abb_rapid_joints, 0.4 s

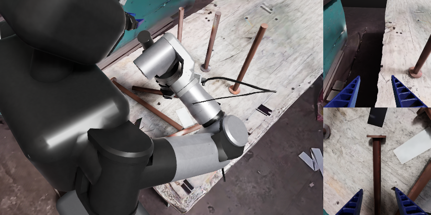R joints -64 -29 49 -123 -46 109 50, 340 -10 130, 38 6 -92, -75 -57 -34, 51. L joints 4 37 5 -136 6 60 55, 455 345 184, 92 13 -37, 14 -99 -1, 51. Camera -13 -351 824, 33 39 -86, 75 -66 -1
T_ROB_R: MoveAbsJ [-63.8,-28.7,48.9,-123.4,-46.5,109.1,50.1], vmax, fine, tool0;
T_ROB_R: g_MoveTo 51.0;
T_ROB_L: MoveAbsJ [4.2,37.4,4.8,-136.3,6.1,59.5,54.8], vmax, fine, tool0;
T_ROB_L: g_MoveTo 50.8;

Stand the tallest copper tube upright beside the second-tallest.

T_ROB_R: MoveAbsJ [-57.5,-22.8,42.8,-117.6,-59.0,105.1,66.4], vmax, fine, tool0;
T_ROB_R: g_MoveTo 51.9;
T_ROB_L: g_MoveTo 52.3;
